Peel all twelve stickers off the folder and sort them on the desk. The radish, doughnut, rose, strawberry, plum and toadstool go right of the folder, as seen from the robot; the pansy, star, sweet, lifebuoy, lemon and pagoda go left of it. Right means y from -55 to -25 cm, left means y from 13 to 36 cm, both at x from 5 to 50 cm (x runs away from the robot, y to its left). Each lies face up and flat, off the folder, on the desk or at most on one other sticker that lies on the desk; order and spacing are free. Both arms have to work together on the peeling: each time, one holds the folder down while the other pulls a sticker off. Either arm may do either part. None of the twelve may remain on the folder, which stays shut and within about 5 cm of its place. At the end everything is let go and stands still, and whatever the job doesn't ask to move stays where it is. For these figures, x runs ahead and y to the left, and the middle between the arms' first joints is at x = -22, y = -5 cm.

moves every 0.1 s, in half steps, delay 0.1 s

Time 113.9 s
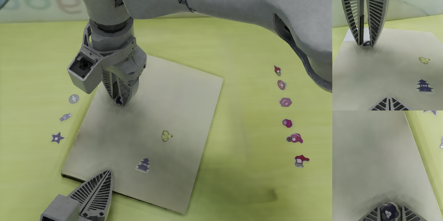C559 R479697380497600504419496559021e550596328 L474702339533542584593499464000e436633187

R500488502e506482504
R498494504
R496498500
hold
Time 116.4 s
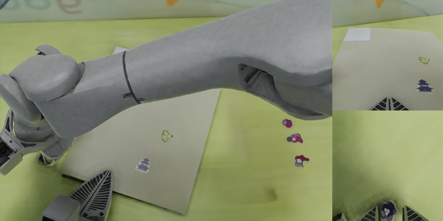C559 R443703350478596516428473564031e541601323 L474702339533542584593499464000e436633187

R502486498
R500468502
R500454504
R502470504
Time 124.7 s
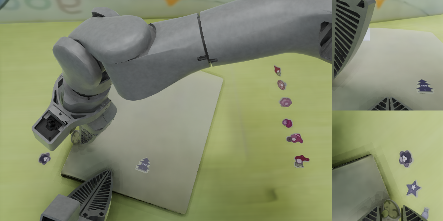C559 R458696357476596515423472557023e559598330 L474702339533542584593499464000e436633187

R425510482506500508500
R425510482506498508500
R427516480506498508500
R429520476506500508500
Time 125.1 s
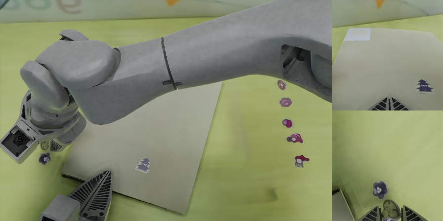C559 R442697354470593520425465556023e549603326 L474702339533542584593499464000e436633187

R437522478506500506500e460542470
R455526479504498504500e472542472
R473532474502500504500
R485522483
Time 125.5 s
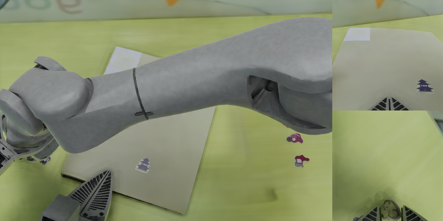C559 R433701351467592522426460555023e543609321 L474702339533542584593499464000e436633187

R494510494500500500514
R498502502500498500511
R500494500500498500506
R500486500
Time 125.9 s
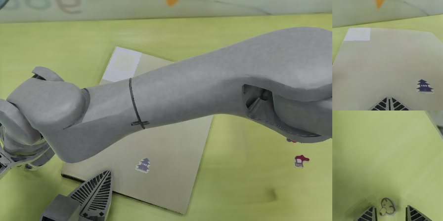C559 R432702349467592522427460555033e542610320 L474702339533542584593499464000e436633187

R500468502
R500458504e502490506
R500472504e502498502
R502494504
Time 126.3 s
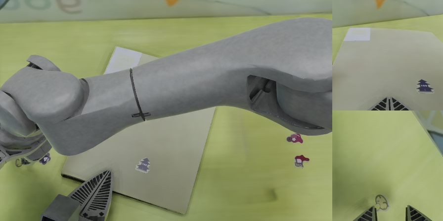C559 R432696349466592522427460555033e542608321 L474702339533542584593499464000e436633187

hold
hold
hold
hold
hold
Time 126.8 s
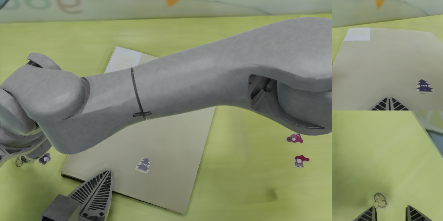C559 R432696349466592522427460555033e543608321 L474702339533542584593499464000e436633187

hold
R521492511500500496500
R541484524496500494500
R558478531496500494500
R567480526494500492500
R571482522495500490500
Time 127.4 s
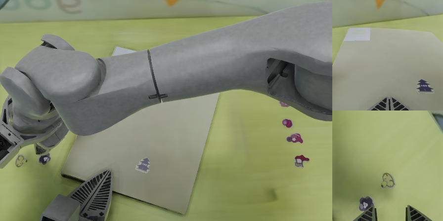C559 R441694353471593520425464556033e548605325 L474702339533542584593499464000e436633187

R543486517496500496500
R545490511496500496500
R562492504494500492500
R574492508495500490500
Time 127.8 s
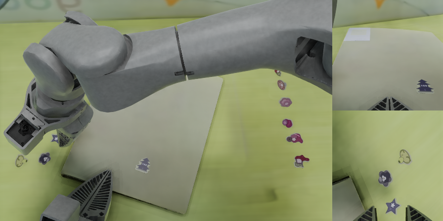C559 R452691355475595517423470557033e555601328 L474702339533542584593499464000e436633187

R550494507496500494500
R552498501494500494500
R566502494492500492500
R576504496494500492500
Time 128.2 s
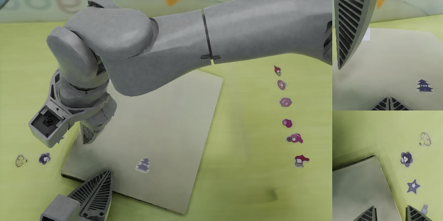C559 R465691356481597513422477558033e563598330 L474702339533542584593499464000e436633187

R552502499496500494500
R550506493496500494500
R563510484494500492500
R575512482493500490500e540470506
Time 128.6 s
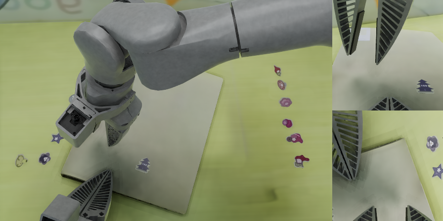C559 R475692354485598510421482558033e569596331 L474702339533542584593499464000e436633187

R551508491494502494500e526470506
R537510490498500496500
R539520476496500494500
R542522474494500494500
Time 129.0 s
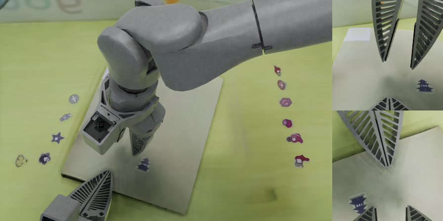C559 R487695350491599506420489559033e575593332 L474702339533542584593499464000e436633187

R533520480496500494500
R523514485
R511514485e498488502
R507516484498500498500e494488502
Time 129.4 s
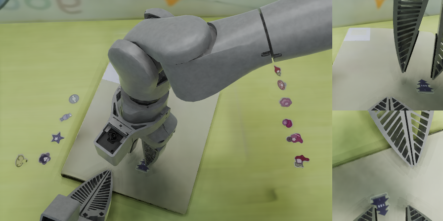C559 R491699346493600504420492559033e577593332 L474702339533542584593499464000e436633187

R501510488
R501510490498500498500
R503512488
R503512488
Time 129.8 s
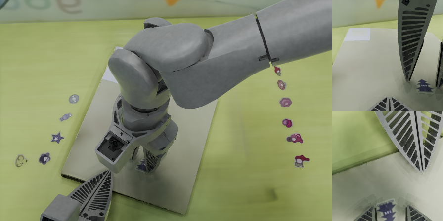C559 R491700345494600504419493559033e576592332 L474702339533542584593499464000e436633187

R503512490
R500514494
R502512496
R500510500
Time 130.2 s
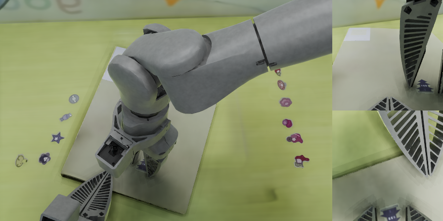C559 R492702344494600503420493559033e576593332 L474702339533542584593499464000e436633187

R500506500
R500504500
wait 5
R500502498500500500495
R500502498500500500495
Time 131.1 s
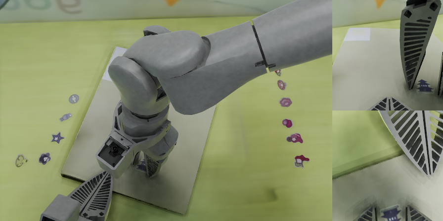C559 R492703344495600503420494559033e575594332 L474702339533542584593499464000e436633187

R500502500500500500495
R502498500500500500493
R502498500500500500495
R502498502500500500493
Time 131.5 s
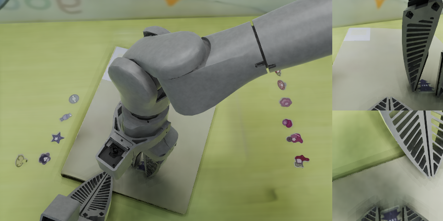C559 R492703343494600503419493559024e575594332 L474702339533542584593499464000e436633187

R502498502500502500493
R502498502500502500495
R502498502500500500495
R502492500500500500507
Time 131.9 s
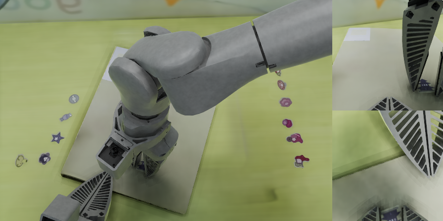C559 R492703344494600503420493559024e576593332 L474702339533542584593499464000e436633187

R502486500
R502474498
R502464500
R500476502
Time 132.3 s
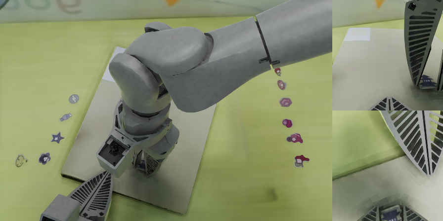C559 R492699343494600503419494559024e576592332 L474702339533542584593499464000e436633187

R500490502
R500496500
hold
hold
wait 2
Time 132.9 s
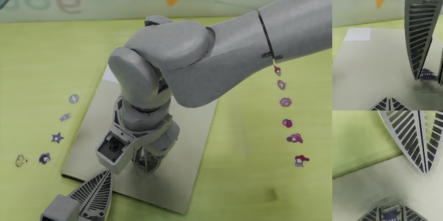C559 R492698343494600503420493559024e576591332 L474702339533542584593499464000e436633187

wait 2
R483496515502500502500
R466492530504500504500
R448492535506500506500
R438494534508498508500
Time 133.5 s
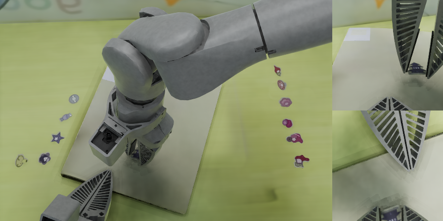C559 R488696348493600505420491560024e574591332 L474702339533542584593499464000e436633187

R436494532508498508500
R434496530506498508500
R428500528508498508500
R428502526508498508500
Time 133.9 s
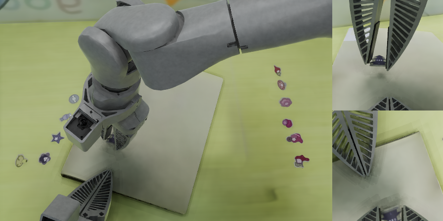C559 R476695355487599510421484559024e567592332 L474702339533542584593499464000e436633187

R427502520508498508500
R425504520508498508500
R425506516506498508500
R423508514505498510500
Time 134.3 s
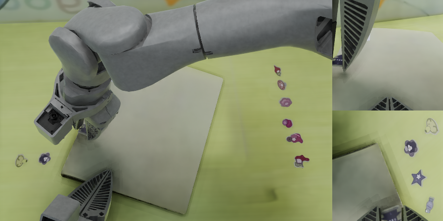C559 R460695360481597515422476558024e557596330 L474702339533542584593499464000e436633187

R421510511507498510500
R423512508508498508500
R424520502508498508500
R426526496508498508500
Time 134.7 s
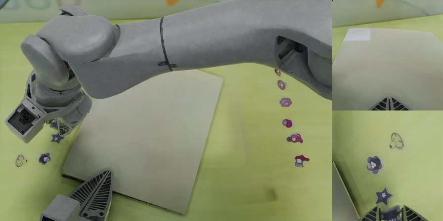C559 R446697363475595520424468557024e548601326 L474702339533542584593499464000e436633187

R438526492506498508500
R457530487504498504500e474542472
R473534484e481542475
R485528481500498502500
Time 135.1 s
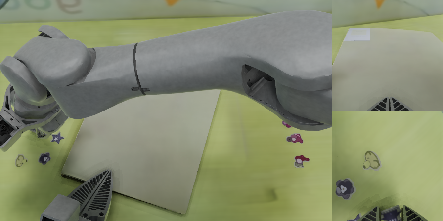C559 R436702362472593523425464555024e542607321 L474702339533542584593499464000e436633187

R493512490500498502514
R498502498500500502511
R498492502500500500506
R498484502
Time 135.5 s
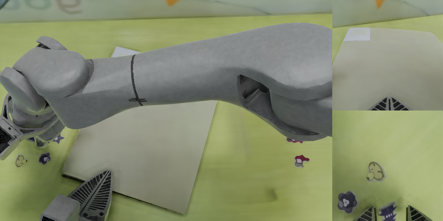C559 R436703361471593522425463555034e541608320 L474702339533542584593499464000e436633187

R498468502
R498458500
R500472502e506498504
R502490502e504508500
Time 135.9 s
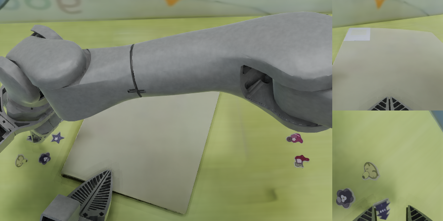C559 R435695361471593523425463555034e541606321 L474702339533542584593499464000e436633187

R504506498
R500504500
hold
hold
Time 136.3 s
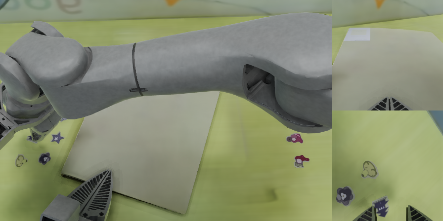C559 R436696361471593523425463555034e541607321 L474702339533542584593499464000e436633187

hold
hold
hold
R508484504500500500517 L500488496500500500540
R516466509500500500517 L500474492500500500540
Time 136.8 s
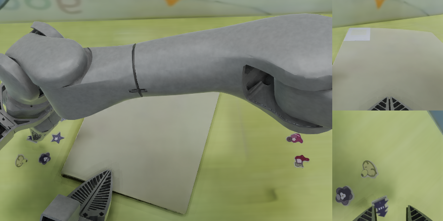C559 R436695360471593522425464555041e543606322 L474702338533543584593499464014e436632185

R537446524502500500510 L497454476502500500527
R554436535 L500436462502502500506
R548442533 L503436448
R533450524 L503442442
